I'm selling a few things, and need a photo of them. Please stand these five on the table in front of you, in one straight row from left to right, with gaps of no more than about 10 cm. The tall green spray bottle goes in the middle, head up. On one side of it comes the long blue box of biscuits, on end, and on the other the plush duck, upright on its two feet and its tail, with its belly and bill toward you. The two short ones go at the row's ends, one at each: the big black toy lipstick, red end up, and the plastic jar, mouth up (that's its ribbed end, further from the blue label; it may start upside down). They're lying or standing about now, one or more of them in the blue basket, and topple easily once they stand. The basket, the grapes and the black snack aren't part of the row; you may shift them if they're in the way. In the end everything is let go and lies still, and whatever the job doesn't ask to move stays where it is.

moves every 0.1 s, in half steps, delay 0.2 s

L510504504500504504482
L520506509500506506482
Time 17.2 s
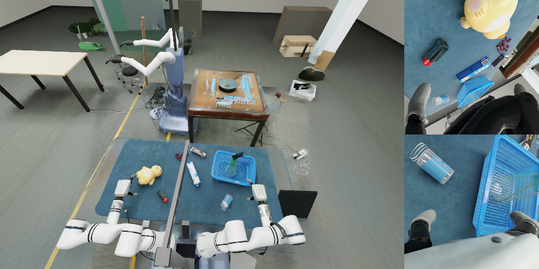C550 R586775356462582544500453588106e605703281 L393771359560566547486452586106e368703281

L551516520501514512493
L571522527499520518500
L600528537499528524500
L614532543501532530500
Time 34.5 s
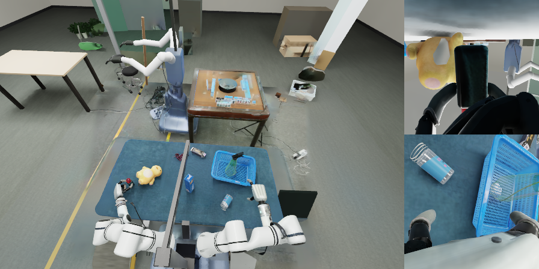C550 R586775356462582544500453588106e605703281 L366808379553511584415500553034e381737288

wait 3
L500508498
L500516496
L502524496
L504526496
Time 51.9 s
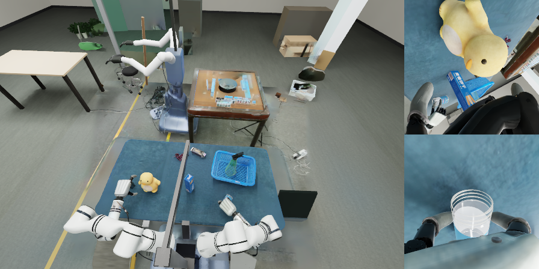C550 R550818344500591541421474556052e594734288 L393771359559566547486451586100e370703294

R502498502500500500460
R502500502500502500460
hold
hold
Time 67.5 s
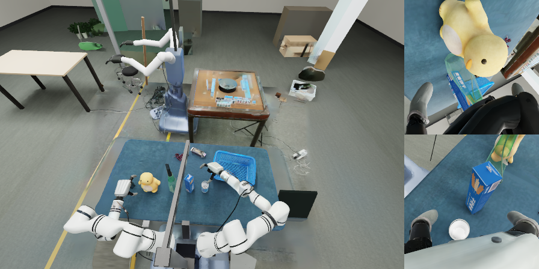C550 R514768377435573481459487590100e599715297 L393771359559566547486451586101e370703294

R626512460522528489500
R624510460522528489500
R624510460522528489500
R624510462522528489500
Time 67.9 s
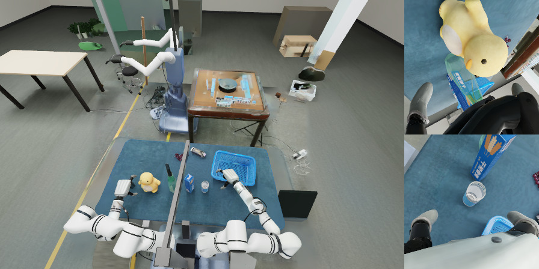C550 R540771370441580504474476594100e600724266 L393771359559566547486451586101e370703294

R628512462520528489500
R622512462520526491500
R614510465520524491500
R593508472516520493500
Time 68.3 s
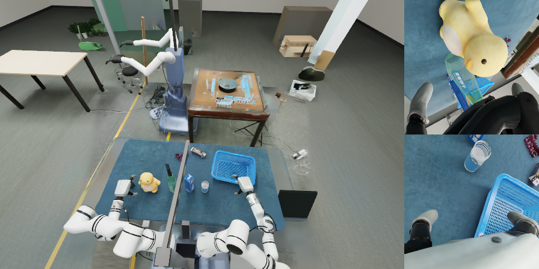C550 R566773362452583527489464592100e585735244 L393771359559566547486451586101e370703294

R573506477512518495500
R547504486510512498500
R532502491506508500500
R514500495
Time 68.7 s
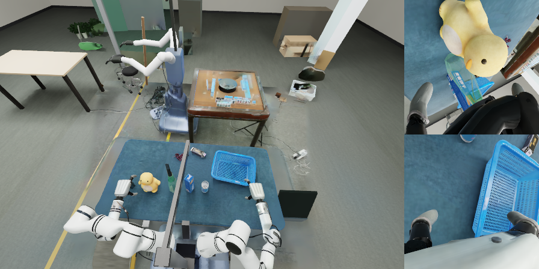C550 R583775356461582541498455589100e574743238 L393771359559566547486451586101e370703294

R506500498
hold
hold
hold
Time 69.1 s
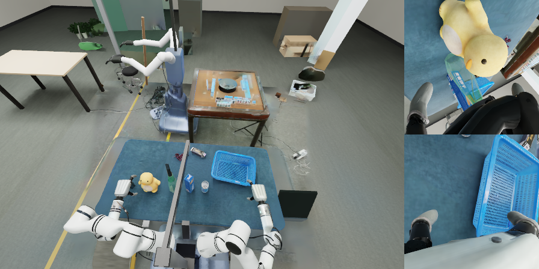C550 R586775356462582543500453588100e572744238 L393771359559566547486451586101e370703294

hold
hold
hold
hold
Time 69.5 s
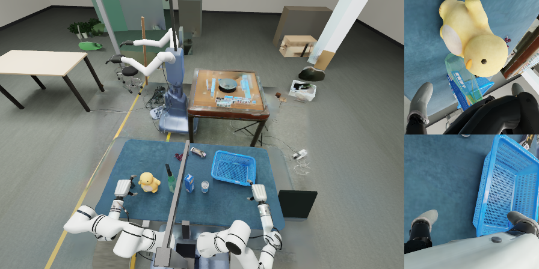C550 R586775356462582544500453588100e572744238 L393771359559566547486451586101e370703294

hold
hold
hold
hold
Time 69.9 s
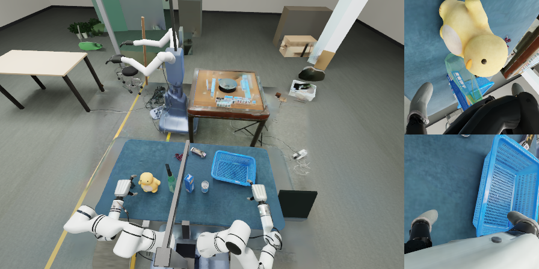C550 R586775356462582544500453588100e572744238 L393771359559566547486451586101e370703294

hold
hold
hold
hold
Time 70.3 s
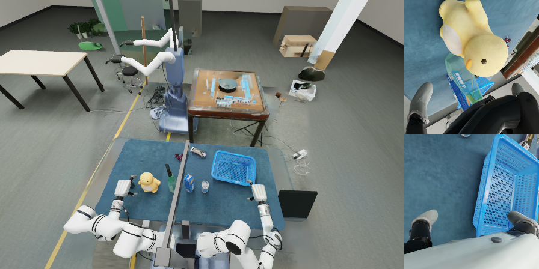C550 R586775356462582544500453588100e572744238 L393771359559566547486451586101e370703294

done
